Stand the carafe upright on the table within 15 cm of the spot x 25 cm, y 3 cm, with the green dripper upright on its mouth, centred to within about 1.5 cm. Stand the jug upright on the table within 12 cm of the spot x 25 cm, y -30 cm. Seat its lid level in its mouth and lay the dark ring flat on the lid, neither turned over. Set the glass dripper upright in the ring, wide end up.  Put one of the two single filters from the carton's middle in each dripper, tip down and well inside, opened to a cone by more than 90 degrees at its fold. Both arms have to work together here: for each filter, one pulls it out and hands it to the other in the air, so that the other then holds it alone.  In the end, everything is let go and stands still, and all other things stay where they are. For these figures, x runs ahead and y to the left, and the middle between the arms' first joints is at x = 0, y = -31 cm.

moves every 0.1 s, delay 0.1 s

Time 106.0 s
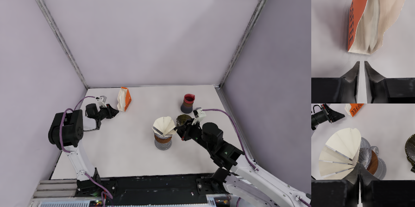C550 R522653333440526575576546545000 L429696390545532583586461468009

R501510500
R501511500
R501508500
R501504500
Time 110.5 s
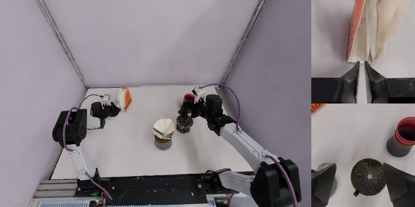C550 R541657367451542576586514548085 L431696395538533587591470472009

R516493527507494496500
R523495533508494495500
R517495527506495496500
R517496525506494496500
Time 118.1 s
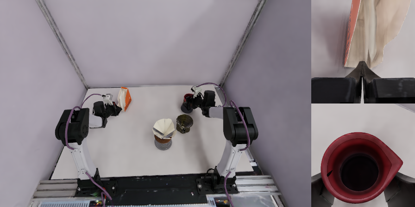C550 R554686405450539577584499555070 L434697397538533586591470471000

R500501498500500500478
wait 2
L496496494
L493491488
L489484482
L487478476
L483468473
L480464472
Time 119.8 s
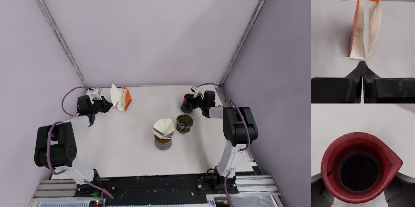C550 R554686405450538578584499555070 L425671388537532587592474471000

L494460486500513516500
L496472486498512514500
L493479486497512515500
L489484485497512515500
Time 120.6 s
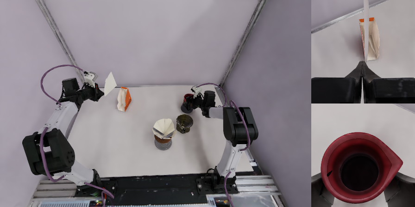C550 R554686404450538577584499555070 L418645388540537584589506454000

L485495488494515515500
L486499486493514513500
L487498485492514513500
L483489487494515515500
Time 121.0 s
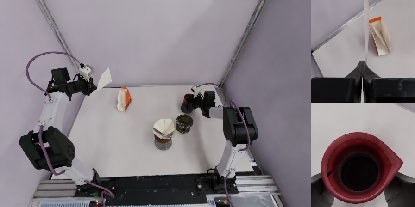C550 R554686404450538577584499555070 L411636389541543580581523446000

L480482488496516517500
L480489485495517518500
L480498484494518518500
L488511483492515512500
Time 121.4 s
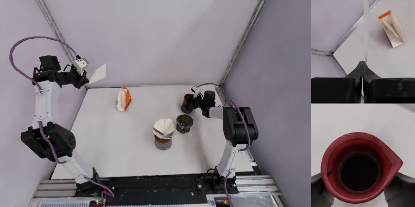C550 R554686404450538577584499555070 L404624391540549578568541439000

L489523483491514511500
L491529484492513509500
L489526488494512510500
L490521490496509507500
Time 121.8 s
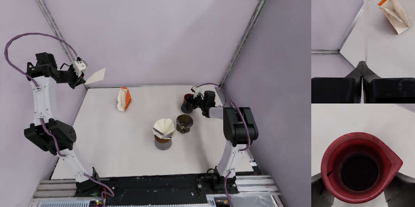C550 R554686404450538577584499555070 L399626389541557572555548431000

L492519491496507505500
L494518491496506503500
L494520491496505502500
L493523491495504502500
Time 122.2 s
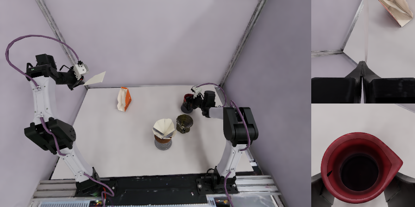C550 R554686404450538577584499555070 L397628389541559570546553429000

L493525491494504501500
L494522492495504502500
L494518493496503501500
L495518492495502500500
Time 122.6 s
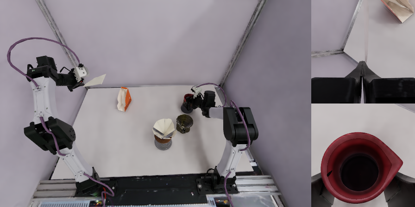C550 R554686404450538577584499555070 L396630389541560568542554427000

L496516492495501499500
L496514492495500498500
L496514492495500498500
L497514492495500498500
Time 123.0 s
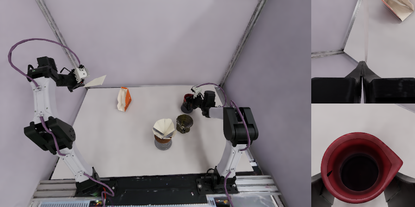C550 R554686404450538577584499555070 L396632389541561568541554426000

L497512493496500498500
L500507494497500498500
L502502496
L503499497
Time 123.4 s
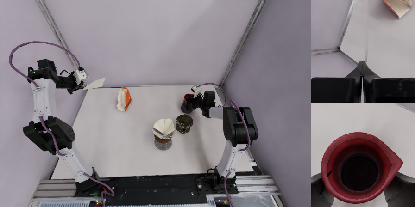C550 R554686404450538577584499555070 L394635388541563566542551425000

L503498497
L503498498
L502497499
L502497500
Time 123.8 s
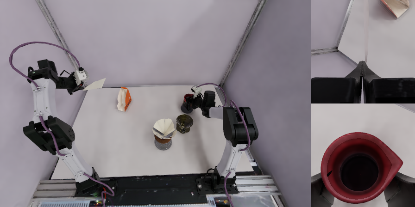C550 R554686404450538577584499555070 L395636387541564565542550424000

L502497500
L502497500
L502497500
L502497500
L502497500
L501497500
L501497500
L501498500
L500498500
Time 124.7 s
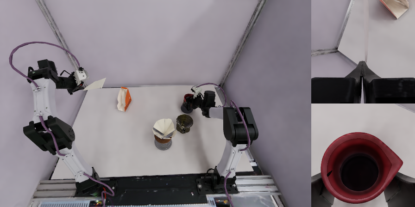C550 R554686404450538577584499555070 L395635387542563565542550424000

L500498500
L500498500
L500498500
L500498500
L500498500
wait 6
R500489500
R500477500
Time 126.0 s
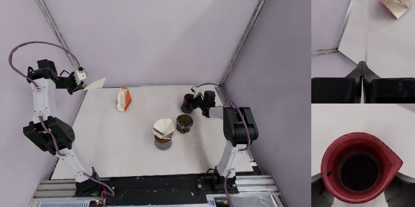C550 R554686404450539577584499555070 L395635387542563565542550424000

R499458500
R497440502
R481426501505499499490
R482428506511499499490
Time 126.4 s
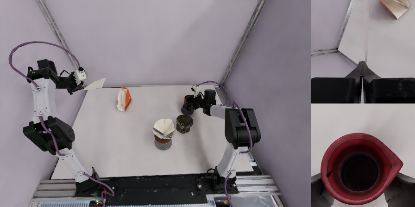C550 R554685400450548572584506554070 L395635387542563565542550424000

R468421505514499500490
R464428504515500501490
R461432504514501502490
R458432504516501502490
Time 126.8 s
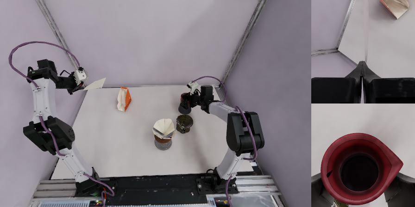C550 R545676395449551569582505557070 L395635387542563565542550424000

R470435509517502503490
R471436509517503504490
R470435508517503504490
R463434505517503505490
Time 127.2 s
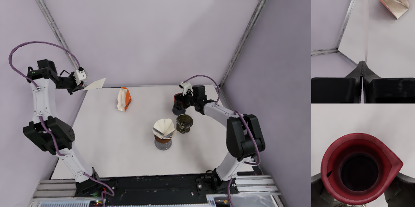C550 R534673390449553568581504558070 L395635387542563565542550424000

R469435508518502505490
R478437513519502506490
R479439511518503507490
R472440507518504507490
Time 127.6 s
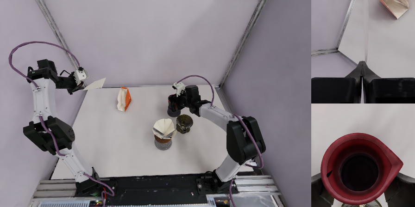C550 R525670386449554567581503559070 L395635387542563565542550424000

R460438501518503507490
R462438501518501508490
R464441500518502508490
R467444501517504509490
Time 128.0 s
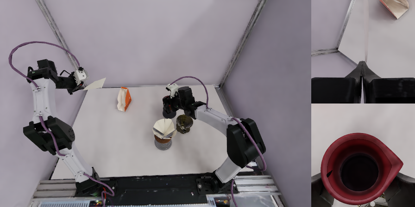C550 R515668381449554567580501560070 L395635387542563565542550424000

R463446498516504509490
R466448499516503510490
R464449497515503510490
R465449497515504510490
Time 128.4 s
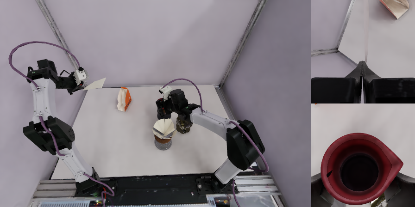C550 R506667375449554567579499561070 L395635387542563565542550424000

R461449495515504511490
R466449498515504511490
R464448498515504512490
R463448499515505513490
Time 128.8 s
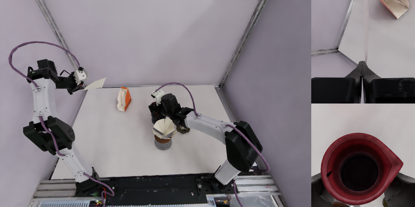C550 R497667367449554567578497562070 L395635387542563565542550425000

R458448497514505513490
R462448500514504514490
R459449500513504514490
R458454501512505514490
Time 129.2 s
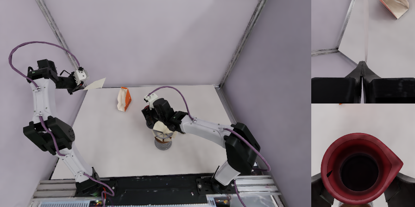C550 R489665360449553567578496563070 L395635387542563565542550425000

R453457498512505513490
R458459500511504513490
R458462497510504513490
R459463497510505514490
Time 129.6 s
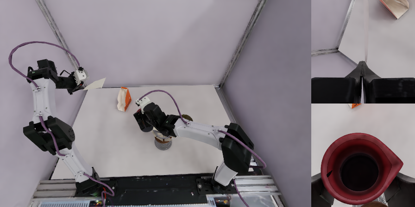C550 R479665354448552568577494564070 L395635387542563565542550425000

R454464495510505514490
R458464497509505514490
R457466495509504515490
R458468495509505515490
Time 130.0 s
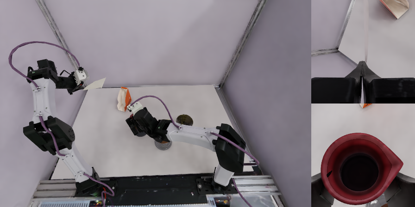C550 R470666347448552568576492564070 L395635387542563565542550425000

R455471491509505515490
R459469495508505516490
R458472492508505517490
R459473493508506518490
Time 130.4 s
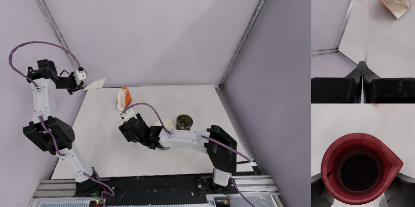C550 R463670340448552568576491565070 L395635387542563565542550425000

R455475490508506518490
R459473495508505518490
R457474492508505519490
R457475492508505519490
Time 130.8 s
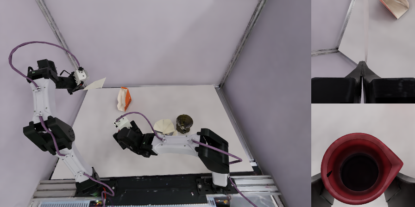C550 R456676333449553568575489565070 L395635387542563565542550425000

R453478489507506520490
R459474495507505519490
R463479497506505519490
R469481503506506520490
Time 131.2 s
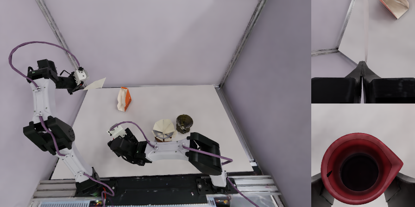C550 R450682326449552568575488565070 L395635387542563565542550425000

R470481507506506520490
R473484509506506519490
R476485509506505518490
R479486507505504517490
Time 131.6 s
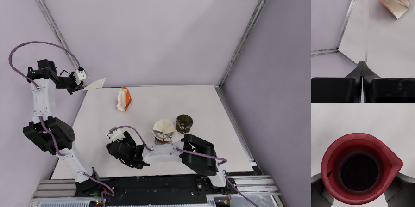C550 R447686325448550570576490564070 L395635387542563565542550425000

R482489507505504515490
R485490506504504514490
R486493505504504512490
R488496505503503511490
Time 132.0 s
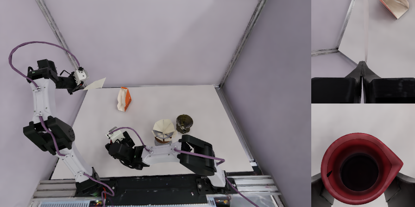C550 R445686326447546571577493563070 L395635387542563565542550425000

R489499504503503510490
R490501504503503509490
R491501504502503508490
R492501503502502507490
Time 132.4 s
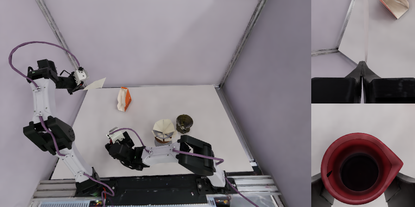C550 R444686326446543572578495562070 L395635387542563565542550425000

R493501503502502506490
R493501503502502506490
R494500503502502505490
R494500502502502505490
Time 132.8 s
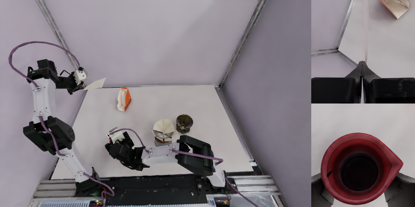C550 R444686327445542572578496562070 L395635387542563565542550425000

R495500502501501504490
R496500501501501503490
R498500501
hold
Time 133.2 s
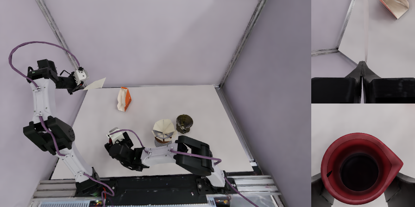C550 R442686327445539573579498561070 L395635387542563565542550425000

hold
R500500500500500500516
R500500500500500500516
R500500500500500500515
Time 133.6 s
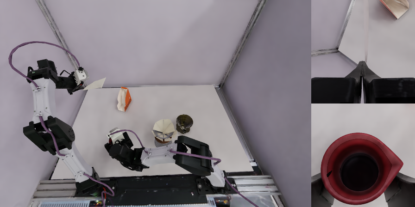C550 R442687327445539574579498561077 L395635387542563565542550425000

R499496500
R498492500
R498492500
R498492500
R498492500
R498492500
R498492500
R498492500
R498492501
R498492501
R499493501
R499493501
R499493501
R499493501
R499493501
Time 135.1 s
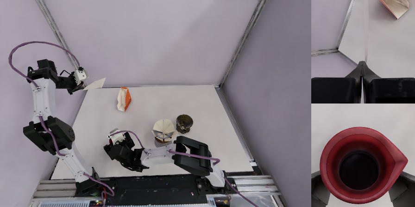C550 R443688327445540573579497561085 L395635387542563565542550425000

R499494501
R499497501
hold
hold
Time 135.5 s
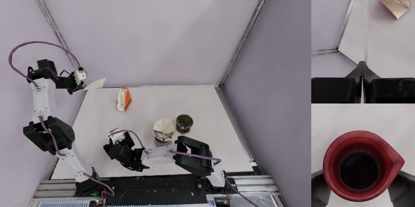C550 R443687327445539573579498561085 L395635387542563565542550425000

hold
R505492492
R511485483
R518477475
R525476468
R531479467499501496500
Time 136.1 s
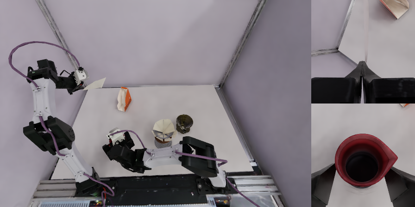C550 R444678323442536573579501562085 L395635387542563565542550425000

R535485470498501494500
R542479482497501492460
R549472493496501490460
R553464503495501489465
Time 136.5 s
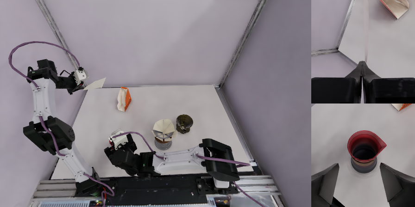C550 R451664314440535572578503563061 L395635387542563565542550425000

R554461507495500488492
R554464512494499487500
R552465512493498487500
R549478512492496486500
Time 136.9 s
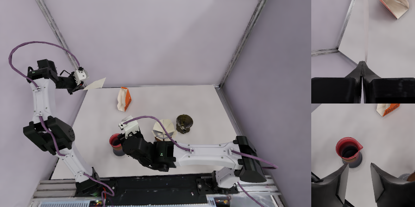C550 R466645317443538573579504561040 L395635387542563565542550425000

R546489512492495486500
R543500512492494485500
R531509507493494486500
R529512509493494487500
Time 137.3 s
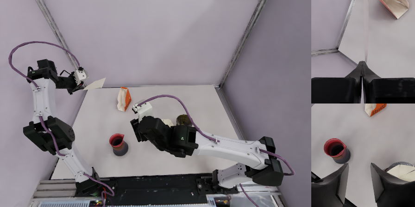C550 R480634324445544571580503560040 L395635387542563565542550425000

R530512511493493488500
R536511517493494489500
R530508513494494491500
R528510512494493492500
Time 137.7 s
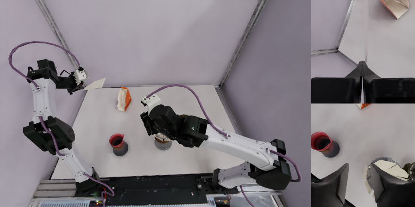C550 R491633330447550569579500561040 L395635387542563565542550425000

R527514512494492491500
R531517517493492491500
R526518514494493492500
R525519512493492492500
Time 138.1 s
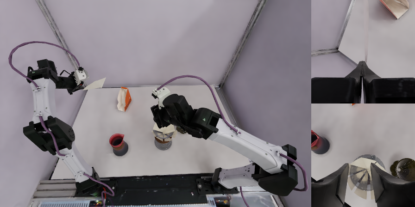C550 R501632337449554567579499561040 L395635387542563565542550425000

R525522513492491492500
R530524516491491491500
R525523514492493492500
R523523511492491492500
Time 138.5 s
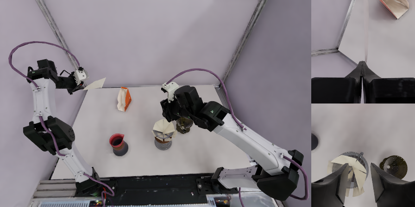C550 R512634344451558565579498561040 L395635387542563565542550425000

R523523511491490493500
R529524515491491493500
R524522513492492494500
R520525511492491495500
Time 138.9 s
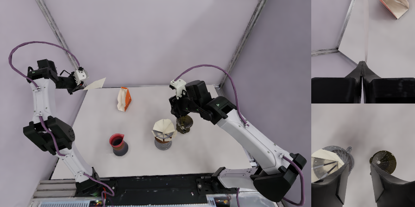C550 R522637349453563562578496562040 L395635387542563565542550425000

R519529511491490495500
R525534515490491495500
R521534513490492495500
R519539509490491496500
